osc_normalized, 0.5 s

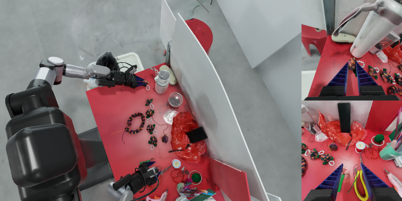R 355 -246 105, 76 10 -64, 14 -99 0, 58. L 477 280 68, 85 -27 -45, -10 -93 36, 25. Camera 366 -113 1284, 8 21 -97, 93 -36 0

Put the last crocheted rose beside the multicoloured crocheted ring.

[0.000, 0.000, 0.000, 0.000, 0.000, 0.000, -0.11, -0.205, -0.308, 0.016, -0.003, -0.001, -0.364, 0.62]
